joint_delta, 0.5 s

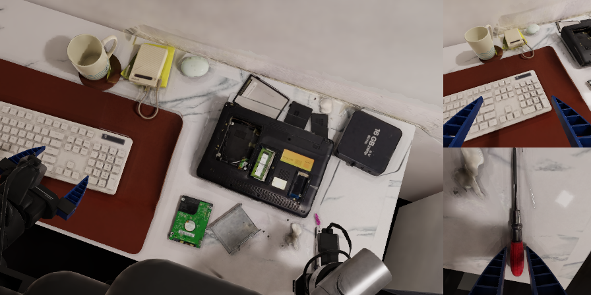R joints -12 -54 49 -118 144 -78 130, 179 -233 17, 0 0 -100, 28 -96 0, 28. L joints 47 16 18 -127 -108 -39 -32, 236 329 145, 78 -19 -60, -25 -97 -3, 102. Camera 144 -34 1177, 22 7 -97, 32 -95 0

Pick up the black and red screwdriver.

R499498500498499500499472 L501509495501500510495500
